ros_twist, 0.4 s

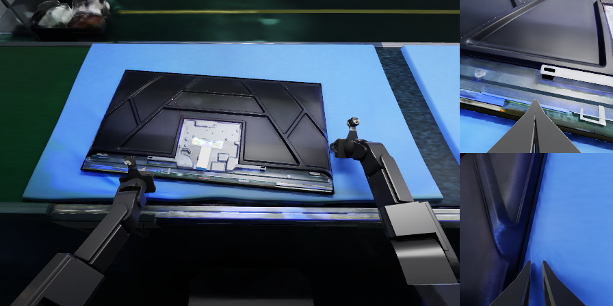R 589 -293 45, 56 23 -79, 12 -97 -20, 13. L 470 403 65, 82 8 -57, 10 -99 1, 0. Camera 141 98 806, 48 1 -88, 1 -100 0

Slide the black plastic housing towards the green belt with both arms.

right_twist: {linear: {x: -0.002, y: -0.002, z: 0.009}, angular: {x: 0.00, y: 0.00, z: 0.00}}
right_gripper: {position: 0.015}
left_twist: {linear: {x: 0.000, y: -0.001, z: 0.000}, angular: {x: 0.00, y: 0.00, z: 0.00}}
left_gripper: {position: 0.000}
